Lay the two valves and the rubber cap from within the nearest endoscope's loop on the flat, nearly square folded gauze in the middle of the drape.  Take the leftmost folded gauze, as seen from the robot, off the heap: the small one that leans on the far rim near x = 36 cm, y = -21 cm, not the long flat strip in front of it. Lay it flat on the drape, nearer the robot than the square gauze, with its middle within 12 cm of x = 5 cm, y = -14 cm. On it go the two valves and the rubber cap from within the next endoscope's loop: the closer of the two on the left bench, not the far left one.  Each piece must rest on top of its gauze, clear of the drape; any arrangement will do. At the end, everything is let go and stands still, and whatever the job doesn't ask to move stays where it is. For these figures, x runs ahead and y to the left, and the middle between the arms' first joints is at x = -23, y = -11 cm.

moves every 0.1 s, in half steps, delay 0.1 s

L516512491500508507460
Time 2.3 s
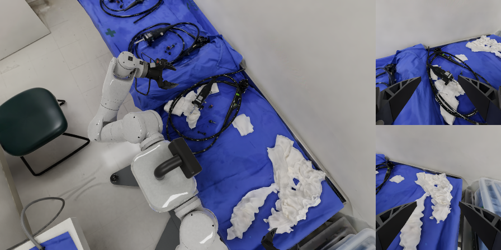C572 R593756221552556564579496439089e482727166 L481757398580559513517499401090e399758329

L531526483502518514460
L551542472504528522460
L564552464504536529478e470428577
L566556458504540532491e475412595
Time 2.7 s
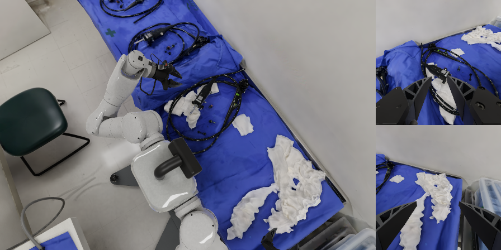C572 R593756221552556564579496439089e482727166 L489763394574567504503503400039e398754337

L558564455502542536500
L557560457503540534500
L558556460506540533500
L561558458505528531500e552422610
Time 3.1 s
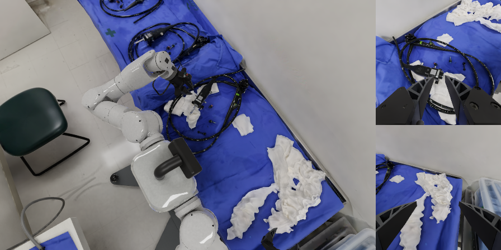C572 R593756221552556564579496439089e482727166 L501776386554583487474502404034e398738357

L564562454505516531500e569418604
L562576439509502533500
L566580437513488531500
L555586436513486534500e701276592
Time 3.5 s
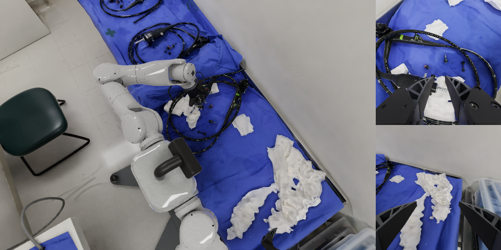C572 R593756221552556564579496439089e482727166 L515789375537592485466498406034e413721377

L537612450519472543500e751302571
L516634460516474540500e732368548
L502642462511482532500e701434531
L486604468506494523500e626482512
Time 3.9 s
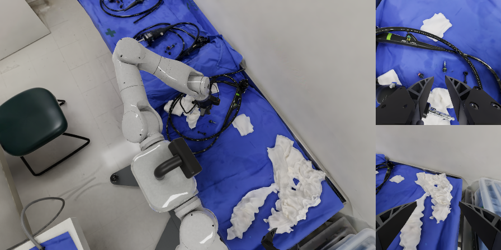C572 R593756221552556564579496439089e482727166 L525805368526597495478501402034e439697388

L479542481501502513500
L498504499
hold
hold
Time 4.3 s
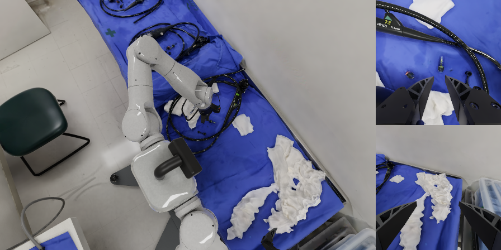C572 R593756221552556564579496439089e482727166 L523810366520598495477500403034e452696390

hold
L512518494
L524534487
L519544487
L512544489
L505526493
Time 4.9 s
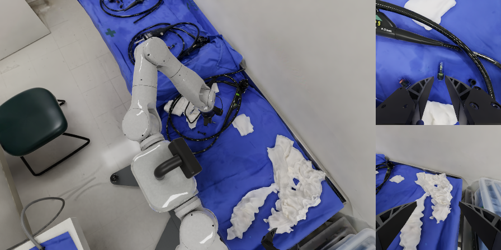C572 R593756221552556564579496439089e482727166 L527816364521598495477500403034e459697390

L500510497
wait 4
L500502500
L500504500
L500504500
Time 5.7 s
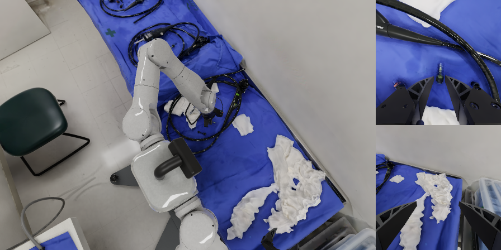C572 R593756221552556564579496439089e482727166 L527819364520598495477500403034e462699390

L500504500
L500506500
L500504500e512490496
L500504500e515488496
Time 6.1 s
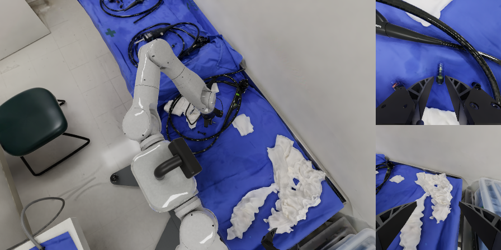C572 R593756221552556564579496439089e482727166 L527820363520598495477500403034e462699390

L500504503
hold
L500502500
L498506499
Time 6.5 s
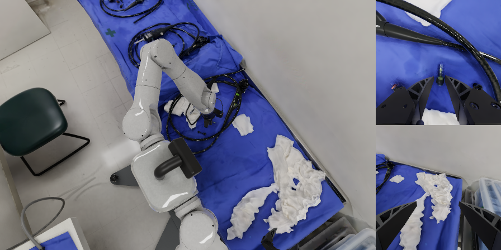C572 R593756221552556564579496439089e482727166 L527820364520598495477500403034e464698389

L498506499
L498504499
L499504502e513490495
L499504502e515488496
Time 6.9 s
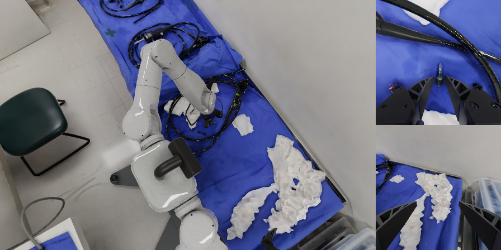C572 R593756221552556564579496439089e482727166 L527821363520598495477500403034e465698389

L500500500
L500500500500500500500
hold
hold
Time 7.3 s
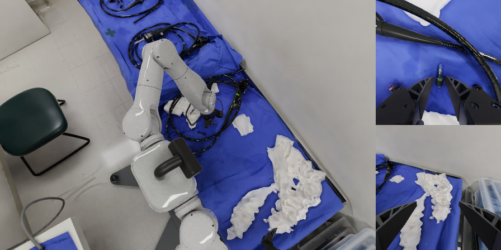C572 R593756221552556564579496439089e482727166 L528821363521598495477500403034e466697388

L498502499500500500466
L498502499500500500466
L497500500500500500481
L497500500500500500486
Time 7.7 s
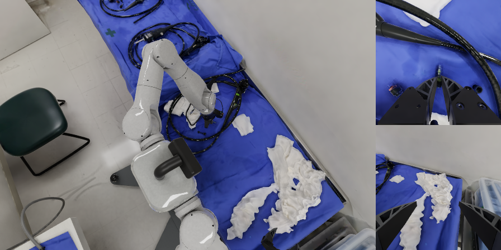C572 R593756221552556564579496439089e482727166 L528821363521598495477500403015e466696388

L499500502500500500486
L499500502500500500486
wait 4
L500472500
L501444498
L547424492
L585422487
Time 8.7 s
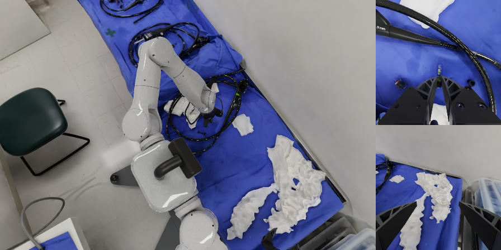C572 R593756221552556564579496439089e482727166 L527815362519598495478499403015e465694388

L620448479
L632476475501502498490
L631494470
L632496468502504501490
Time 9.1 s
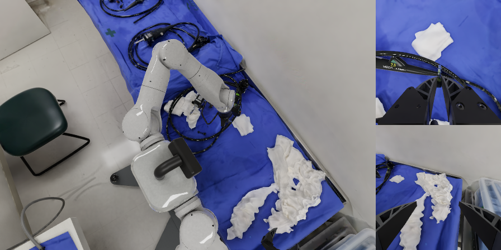C572 R593756221552556564579496439089e482727166 L550806359520598495478499402015e479690382

L615516468
L602536469
L554554479
L516560487e540526472
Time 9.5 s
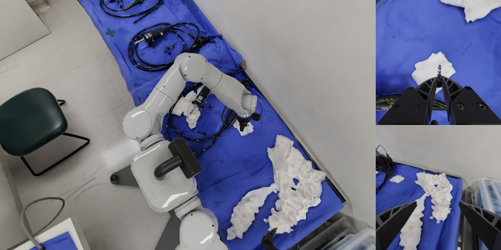C572 R593756221552556564579496439089e482727166 L572810355520598496477500403015e497696374

L499548492e528510478
L500532497
L505514496500500500514
L501506496500500500509
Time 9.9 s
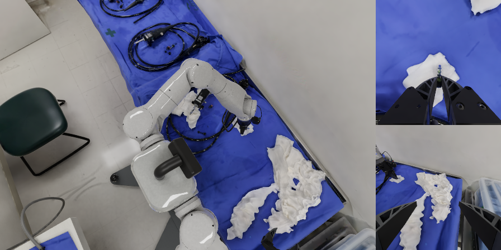C572 R593756221552556564579496439089e482727166 L573818354520598496477500403016e502700370

L503500495498500499505
L502498497
L502498497
L502498497
